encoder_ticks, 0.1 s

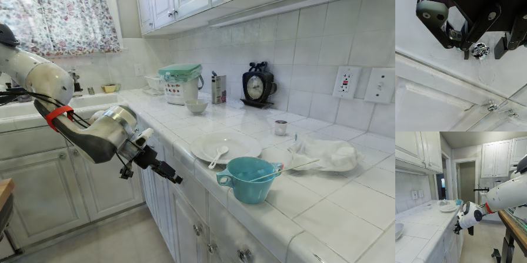R joints -107 -87 122 -115 -48 195 99, 602 82 83, 61 -41 -68, -2 -86 50, 49. Camera 388 -478 495, 45 82 -36, 87 -49 -4
834,1063,3433,740,1505,4266,3180,49

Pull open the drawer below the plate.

817,1065,3438,756,1495,4272,3169,8
